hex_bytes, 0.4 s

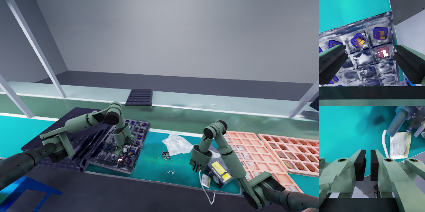R 234 712 339, 0 100 -1, 82 0 -57, 8. L -201 624 414, 0 100 -1, -46 0 -89, 73. Base. Camera 780, 0 57 82, 100 -1 0

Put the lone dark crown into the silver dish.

78932580E7FB80E535C98800800800800800800001800800800
